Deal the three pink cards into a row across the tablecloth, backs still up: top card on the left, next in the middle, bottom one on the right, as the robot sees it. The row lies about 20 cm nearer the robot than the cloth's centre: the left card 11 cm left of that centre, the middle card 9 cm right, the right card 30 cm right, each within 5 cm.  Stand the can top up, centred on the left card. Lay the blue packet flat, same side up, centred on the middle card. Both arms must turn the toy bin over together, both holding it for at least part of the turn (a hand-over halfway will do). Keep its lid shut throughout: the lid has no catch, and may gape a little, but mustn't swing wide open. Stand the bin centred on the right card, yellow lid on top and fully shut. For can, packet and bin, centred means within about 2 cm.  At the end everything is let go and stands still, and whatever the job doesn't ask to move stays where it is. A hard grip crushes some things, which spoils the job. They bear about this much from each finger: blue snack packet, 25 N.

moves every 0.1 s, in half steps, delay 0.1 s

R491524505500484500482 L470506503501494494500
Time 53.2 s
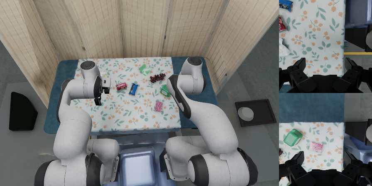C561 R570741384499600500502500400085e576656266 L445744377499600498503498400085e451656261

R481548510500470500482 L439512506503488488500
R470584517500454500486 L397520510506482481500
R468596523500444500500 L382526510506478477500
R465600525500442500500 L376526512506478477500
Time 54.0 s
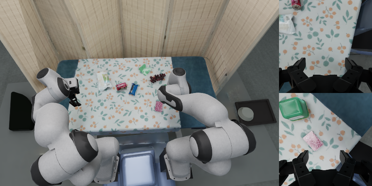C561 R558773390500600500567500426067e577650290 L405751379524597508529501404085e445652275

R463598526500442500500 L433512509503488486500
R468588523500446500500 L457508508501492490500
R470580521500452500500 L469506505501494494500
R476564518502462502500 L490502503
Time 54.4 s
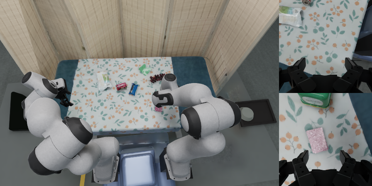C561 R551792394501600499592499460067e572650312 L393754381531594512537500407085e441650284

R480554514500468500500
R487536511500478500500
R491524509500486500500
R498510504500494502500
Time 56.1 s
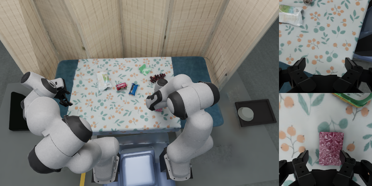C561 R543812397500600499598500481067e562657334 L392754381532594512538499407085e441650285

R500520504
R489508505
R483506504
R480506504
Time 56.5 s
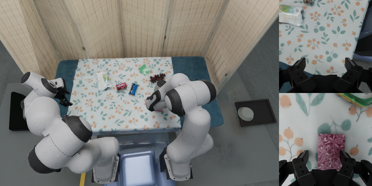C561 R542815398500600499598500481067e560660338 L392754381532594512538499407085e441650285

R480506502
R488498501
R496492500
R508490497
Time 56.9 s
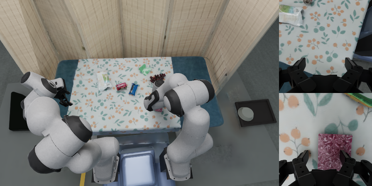C561 R539815398499600499598500481067e559660338 L392754381532594512538499407085e441650285

R517492496
R517498496
R512502497
R510502499
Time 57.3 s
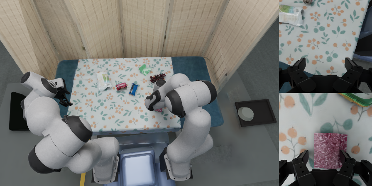C561 R541814398500600499598500481067e560659337 L392754381532594512538499407085e441650285

R514502497
R510506499
R504510500
R500508500
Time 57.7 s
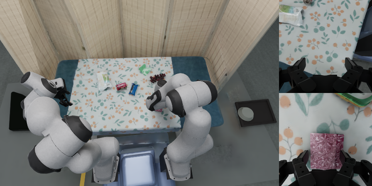C561 R543814397500600499598500481067e561659337 L392754381532594512538499407085e441650285

R500506502
hold
hold
hold
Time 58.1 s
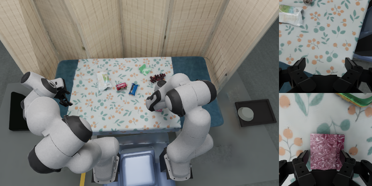C561 R543815397500600499598500481067e561659338 L392754381532594512538499407085e441650285

hold
R500502500502500498479
R500502500502500498479
R500502500500500498483
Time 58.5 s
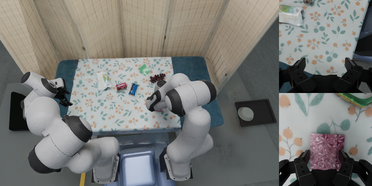C561 R543815398500600500598500481058e561659338 L392754381532594512538499407085e441650285

R500502498500500500493
R500504498500500500494
R500504498500500500494
R500490498500500500494
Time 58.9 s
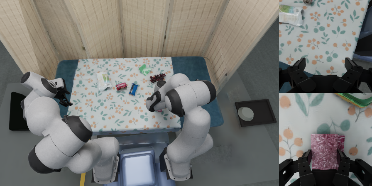C561 R543815398500600500598500481052e560659337 L392754381532594512538499407085e441650285

R500478498
R500462498
R500452498
R502470498
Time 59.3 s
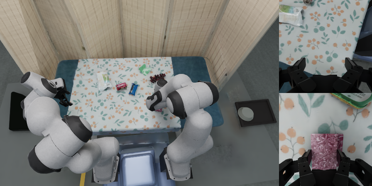C561 R543811398500600500598500481052e562657334 L392754381532594512538499407085e441650285

R502490498
R502504500
hold
hold
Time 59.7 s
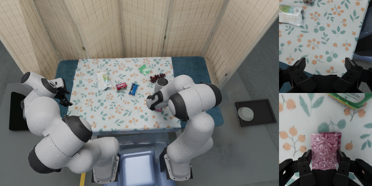C561 R543808397500600500598500481052e563656331 L392754381532594512538499407085e441650285

hold
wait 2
R470498495500498500490
R441498492500496500490
R399498486498494500490
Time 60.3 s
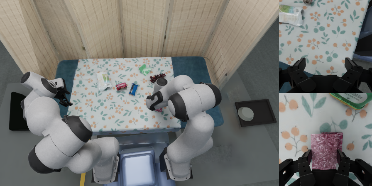C561 R540808397500600500598500482052e562656331 L392754381532594512538499407085e441650285

R385502486498492500490
R379504488500492500490
R381504488500494500490
R385502486500494500490
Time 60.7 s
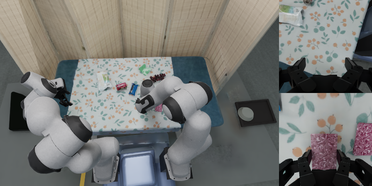C561 R516808394500600500599500488052e555658331 L392754381532594512538499407085e441650285

R383500488498492500490
R381502488498492500490
R381502488498492500490
R381502488500492500490
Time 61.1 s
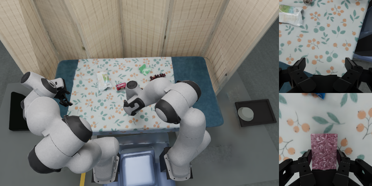C561 R491807390500600500600500494052e546661333 L392754381532594512538499407085e441650285

R383502486500492498490
R381502488500492498490
R379502488498494500490
R386510491498494500490
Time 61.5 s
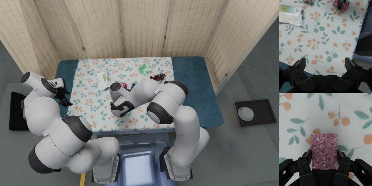C561 R466807387500600500600500500052e536667335 L392754381532594512538499407085e441650285

R397516490500494500490
R440534496
R478544498
R506538505
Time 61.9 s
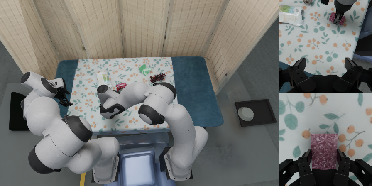C561 R449812385500600500600500503052e527675337 L392754381532594512538499407085e441650285

R500522504
R494508499
R496506500
R498506502
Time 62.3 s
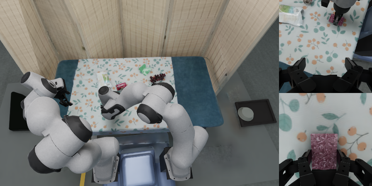C561 R450816385500600500600500503052e526677339 L392754381532594512538499407085e441650285

R498504500
hold
hold
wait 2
R498502500498500500515
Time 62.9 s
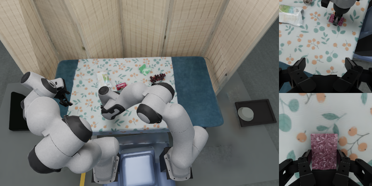C561 R450816385500600500600500503052e526678339 L392754381532594512538499407085e441650285

R500500500498500500515
R500500500500500500514
R500500500500498500505
R500468498
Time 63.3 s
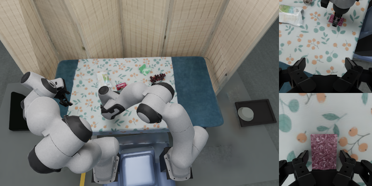C561 R450816385500600500600500503067e526677339 L392754381532594512538499407085e441650285

R502436500
R546420505500504500500
R588436507498506500500
R628476511498506500500
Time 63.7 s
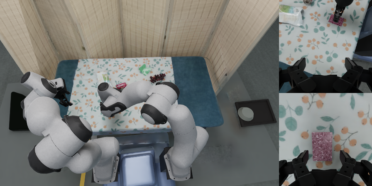C561 R454804386501600500600499502067e532671336 L392754381532594512538499407085e441650285

R627496513500508502500
R626504509500508502500
R628502511500508500500
R627498513500508500500
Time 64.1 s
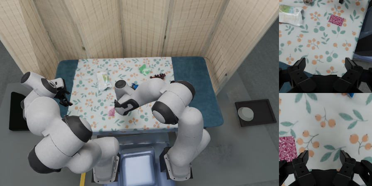C561 R481803389501600499600499496067e545662333 L392754381532594512538499407085e441650285

R625498515502506502500
R626502511502506502500
R629502513500508500500
R625500513500508500500
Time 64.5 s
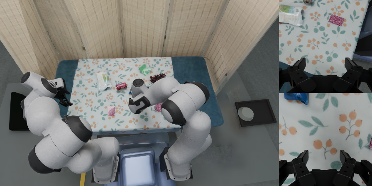C561 R508803392501600500600499490067e555657329 L392754381532594512538499407085e441650285

R625498515500508502500
R616500510500506502500
R605500511500506500500
R579500510
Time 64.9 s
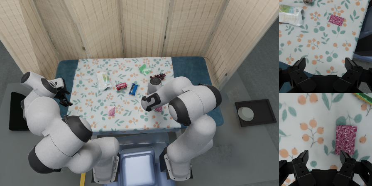C561 R533804395500600499599500484067e563654327 L392754381532594512538499407085e441650285

R568500507500504500500
R546500503
R532498503
R510498501
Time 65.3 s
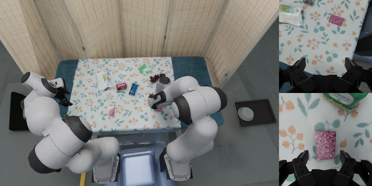C561 R546804397500600499598499482067e566654326 L392754381532594512538499407085e441650285

hold
hold
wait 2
R486524501502496500500
R472548503502492500500
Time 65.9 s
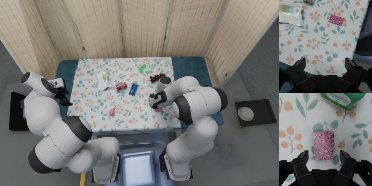C561 R546804397500600499598500482067e566654327 L392754381532594512538499407085e441650285

R474564503500494500500
R487558505
R501534506
R500522502
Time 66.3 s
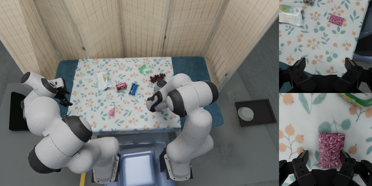C561 R543815397500600500599500485067e562659337 L392754381532594512538499407085e441650285

R492510503
R483504504
R480504504
R480506502
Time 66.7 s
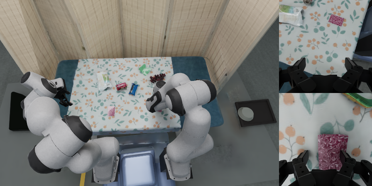C561 R541816397500600500599500485067e561660339 L392754381532594512538499407085e441650285

R488498501
R496492502
R508490499
R516492498
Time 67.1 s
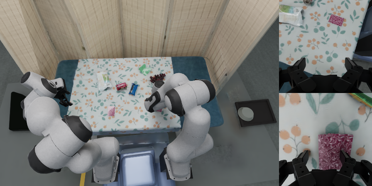C561 R539815398500600500599500485067e560660338 L392754381532594512538499407085e441650285

R514498497
R512502499
R512502499
R514504497
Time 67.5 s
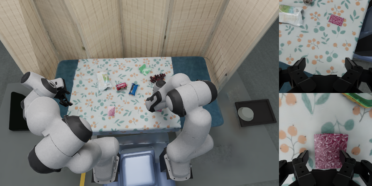C561 R541815397500600500599500485067e561659337 L392754381532594512538499407085e441650285

R510506499
R502508500
R500508502
R500506502
